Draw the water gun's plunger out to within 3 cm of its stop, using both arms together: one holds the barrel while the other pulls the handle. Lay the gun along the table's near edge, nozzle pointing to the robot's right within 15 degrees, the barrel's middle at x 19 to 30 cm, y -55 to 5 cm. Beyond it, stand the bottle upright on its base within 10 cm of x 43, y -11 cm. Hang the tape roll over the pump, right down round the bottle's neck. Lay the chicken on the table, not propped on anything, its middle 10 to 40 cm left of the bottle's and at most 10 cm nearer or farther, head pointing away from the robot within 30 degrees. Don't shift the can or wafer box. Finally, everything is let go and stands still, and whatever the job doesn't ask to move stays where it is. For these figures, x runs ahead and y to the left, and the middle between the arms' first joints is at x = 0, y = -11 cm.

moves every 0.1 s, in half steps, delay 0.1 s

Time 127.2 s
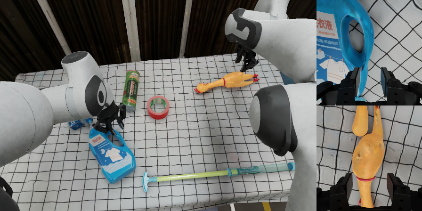C561 R590679400500600500524500403045e567579288 L461683327518597481572500569028e442553243

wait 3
L491524507
L483548514
L485570515
L493566507
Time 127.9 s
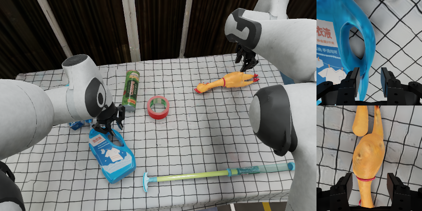C561 R590679400500600500524500403045e567579288 L458690329518596481572500569028e440554247

L500548502
L500536502
L498526502
L500524502
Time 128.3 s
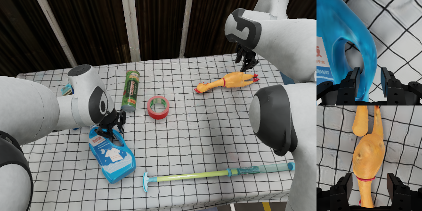C561 R590679400500600500524500403045e567579288 L458700329518596481572500569028e438558255

L502520500
L502518500
L502516500
L500514500
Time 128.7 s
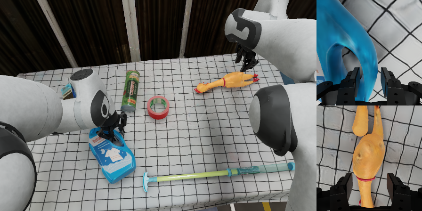C561 R590679400500600500524500403045e567579288 L458704329518596481572500569028e437560258

L500514498
L502514498
L502510500
L500504500
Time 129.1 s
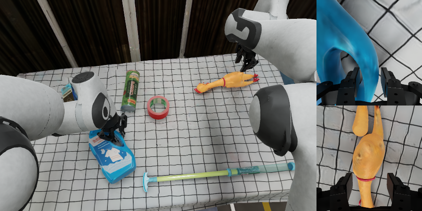C561 R590679400500600500524500403045e567579288 L459707329518596481572500569028e436561260

hold
hold
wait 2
L500498500500500500472
L500498500500500500472
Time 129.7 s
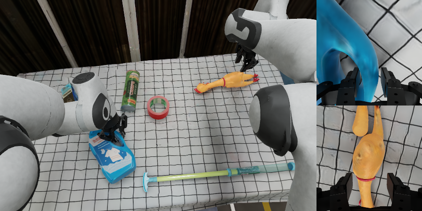C561 R590679400500600500524500403045e567579288 L458707329518596481572500569026e436562260

L500498500500500500475
L500500500500500500484
L500500500500500500487
L500500500500500500487
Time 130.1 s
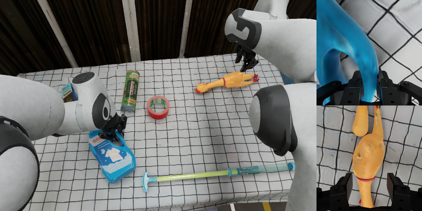C561 R590679400500600500524500403045e567579288 L458707329518597481572500569013e437561259

L500484500500500500487
L500466498
L500428498
L502402498
L504406498503508492490
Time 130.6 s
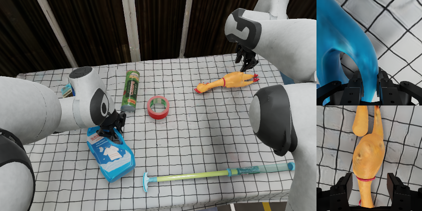C561 R590679400500600500524500403045e567579288 L458698329518597482572500569013e438558254

L506426499505514486490
L506458499510518481490
L508470497514524477490
L515474495518524476490
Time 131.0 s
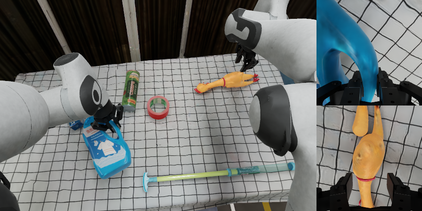C561 R590679400500600500524500403045e567579288 L459684329525596484579489560013e441553243

L516474496518524476490
L518474496520524478490
L521474494520524478490
L521474492522524478490
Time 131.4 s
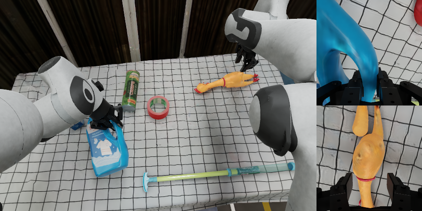C561 R590679400500600500524500403045e567579288 L462679328538592491585468541013e443551237

L521476492522524478490
L523476492522522478490
L525476490524522478490
L525476490526522480490
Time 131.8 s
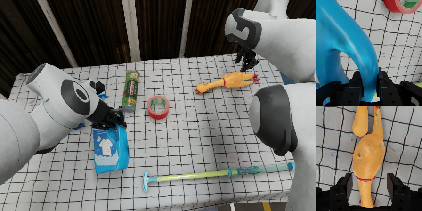C561 R590679400500600500524500403045e567579288 L467674326551586498585450519013e445549232

L525478490526520480490
L527478490528520483490
L527478490528520483490
L529478487530518483490
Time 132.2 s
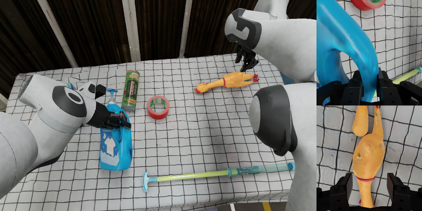C561 R590679400500600500524500403045e567579288 L472670324562579505579438495013e447548227

L529480487530518481490
L529482487532516483490
L530482485530516485490
L534480485532514485490
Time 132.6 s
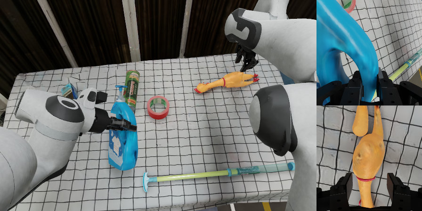C561 R590679400500600500524500403045e567579288 L478666321572569512569433471013e448548223

L532482483534514485490
L532486483536514485490
L534488481534514485490
L534492481533512487490
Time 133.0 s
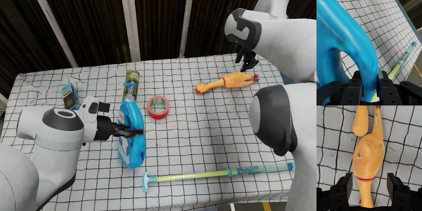C561 R590679400500600500524500403045e567579288 L485663317580557518557437448013e449548218

L532494481535510487490
L532500477537508487490
L532504475537508487490
L529514475535508489490
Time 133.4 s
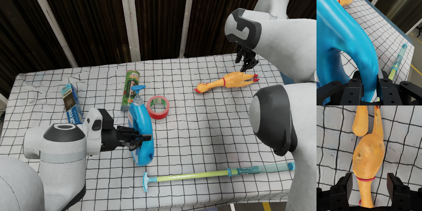C561 R590679400500600500524500403045e567579288 L491663312586545525547449428013e450548217

L528518477535506489490
L524526480537504489490
L520528480537504489490
L511516489523502492490
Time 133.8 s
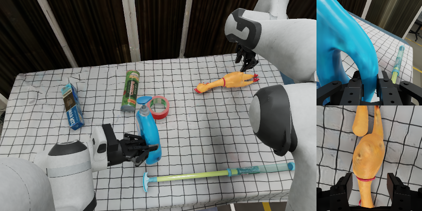C561 R590679400500600500524500403045e567579288 L497668306590532530540467415013e448548222

L506516497515500495490
L506514499516500498490
L509520495515500495490
L505520494511500495490
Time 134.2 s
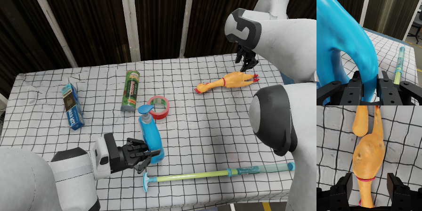C561 R590679400500600500524500403045e567579288 L499672304591525532538476411013e446549230

L500510500508500497490
L500506502506500499490
L502510502
L502512504504500498490
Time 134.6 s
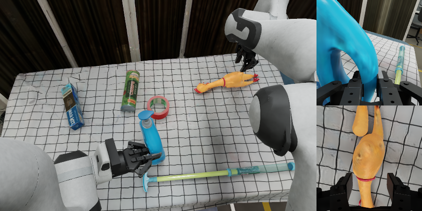C561 R590679400500600500524500403045e567579288 L499675303592523533538480410013e444550236

L502514504
L500508504
L500500504
L500498504
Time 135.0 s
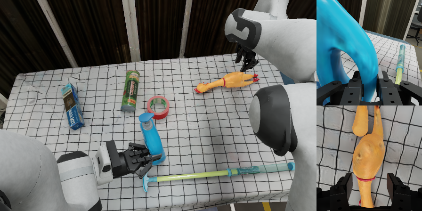C561 R590679400500600500524500403045e567579288 L499677303592522533537481409013e442551240

L500498504
L500498504
L500498504
L500498504
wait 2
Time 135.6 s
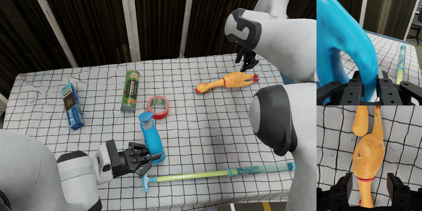C561 R590679400500600500524500403045e567579288 L499677303592521533538481409013e442551240

hold
L500500500502500500515
L500500500502500500515
L500500500500500500515
L500500500500500500507
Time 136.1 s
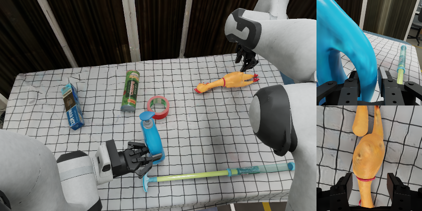C561 R590679400500600500524500403045e567579288 L499676303592521534538482409025e442551240

hold
hold
R500500500500500500540 L487498493
R500500500500500500540 L471496487
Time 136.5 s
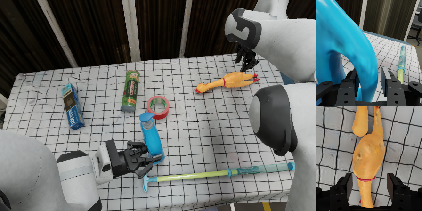C561 R590679400500600500524500403046e567579288 L499676303592521534538482409028e442551239

R500500500500500500538 L446488479
R500500500500500500529 L434482476
R500500500500500500521 L434482476
R500500500500500500512 L437484482497500506500
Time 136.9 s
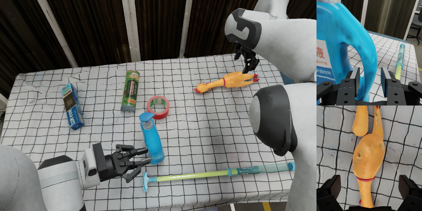C561 R590679400500600500524500403078e567579288 L488674300592521534538482409028e441550234

L435484488497502512500
L441482490497502512500
L440482496494502518500
L438486502492500525500
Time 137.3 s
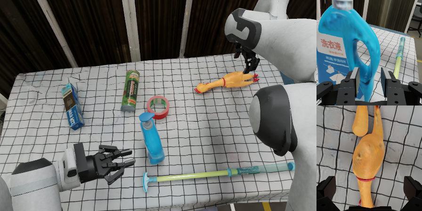C561 R590679400500600500524500403085e567579288 L475671298590529533539484409028e442548223

L449484507494500524500
L451480503494502524500
L444488499489502527500
L447484503492500523500
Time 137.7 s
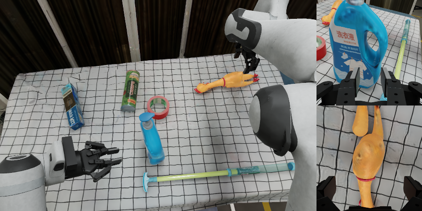C561 R590679400500600500524500403085e567579288 L464668299583546531541487410028e448548211

L452476495494502522500
L447484489491504527500
L450480495492502525500
L455472490492502523500
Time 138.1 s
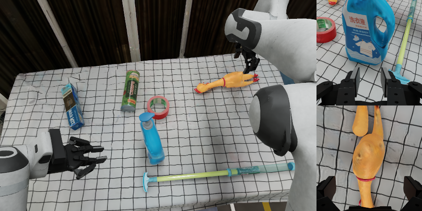C561 R590679400500600500524500403085e567579288 L453664299573562528542490410028e454549202

L450480481489502527500
L451478487492500523500
L457470488492502523500
L449478483489504527500
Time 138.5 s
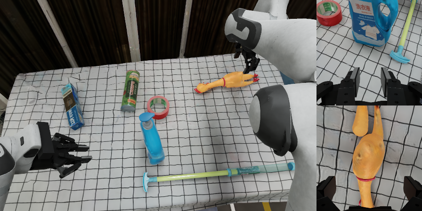C561 R590679400500600500524500403085e567579288 L444659296562575523543493410028e461552194

L449476487492500523500
R500512502 L455474486492502521500
R500524502 L447480485489504529500
R498524502 L451476491492502525500e532510501
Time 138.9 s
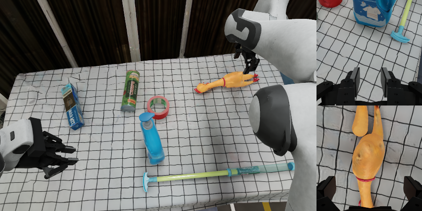C561 R590680400500600499524499403085e567580289 L434654294548586518542495409028e466554191

R496534504 L453472490492500523500e534510503
R496542502 L445480485489502527500
R498542502 L451480491492502523500
R500546502 L454474494492502521500
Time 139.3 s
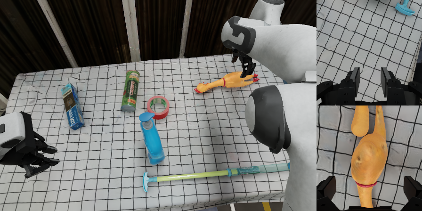C561 R589688400500600499524499403085e566583291 L423649292531594512541498409028e471556191

R498544502 L447480489490502525500
R498542502 L449478491490500525500
R498540502 L465480493492502519500
R498526502 L469486493493502515500
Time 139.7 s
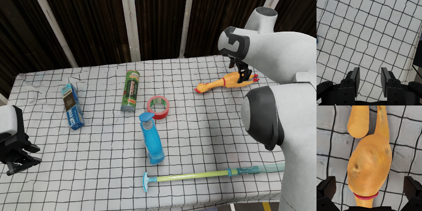C561 R589697401501600499524499403085e566587294 L414644291516599506540499408028e474556193

R500524502 L467486493495500516500
R500524500 L472488495495500512500
R500520502 L480492496495500510500
R498508502 L486496497497500506500
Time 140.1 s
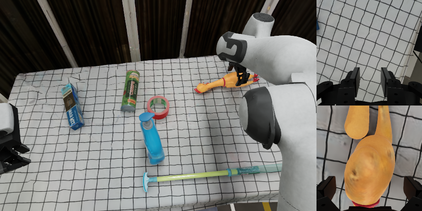C561 R589702401501600499524499403085e566589295 L408641290507600503539500408028e475557194

R500508502 L488496497497500506500
R500512502 L488498497497500506500
R500516502 L486496499497500508500
R498516502 L486494499497500508500
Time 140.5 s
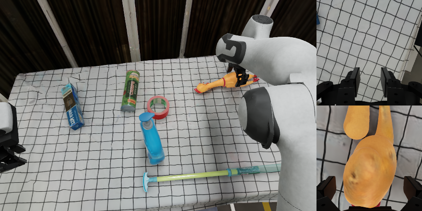C561 R589704401501600499524499403085e567590295 L406640290503600502538500408028e476557194

R498512502 L486494497497500506500
R498506502 L492498497
L496500498
hold
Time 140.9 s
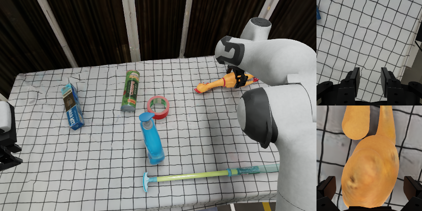C561 R589706401501600499524499403085e567591296 L404640289500600501538501408028e476557195

hold
hold
hold
hold
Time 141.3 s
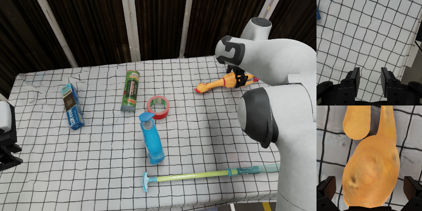C561 R589706401500600500524500403085e567591296 L404640289500600501538501408028e476557195

hold
hold
R500498500500502500460
R500498500500502500460
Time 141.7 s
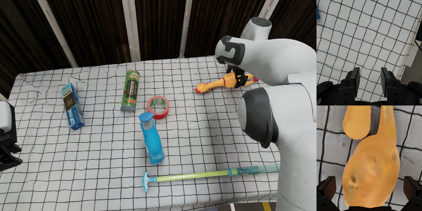C561 R589706401500600500524500403084e567591296 L404640289500600500538500408028e476557195

R500498498500500500460
R500500498500500500460
R500500500500500500460
R500504498500500500460
